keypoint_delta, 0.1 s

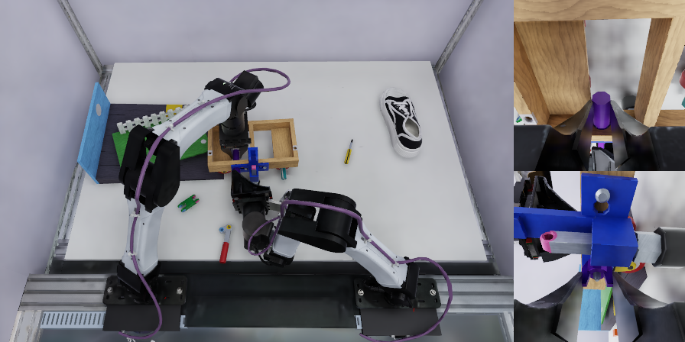R -67 881 465, -6 -1 100, 8 100 1, 31. L -74 872 541, -2 98 21, 100 0 5, 18. Camera 955, -2 88 48, 100 2 0

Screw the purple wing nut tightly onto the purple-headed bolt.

R500501500506511501494488500 L499501499483499501514499503
